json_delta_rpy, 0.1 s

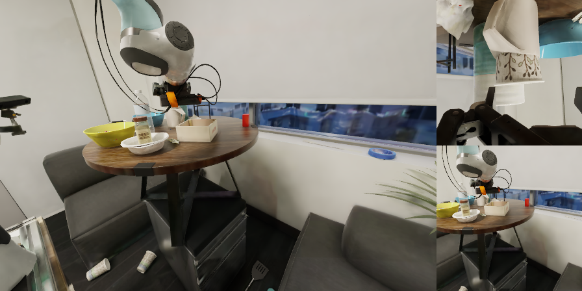R 597 33 162, 45 78 -43, -86 51 3, 87. Camera 152 -548 190, 75 56 -36, 58 -81 -5

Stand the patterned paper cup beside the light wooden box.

{"arm": {"position": {"x": 1.7, "y": 2.4, "z": -1.5}, "grip": 1.00}}
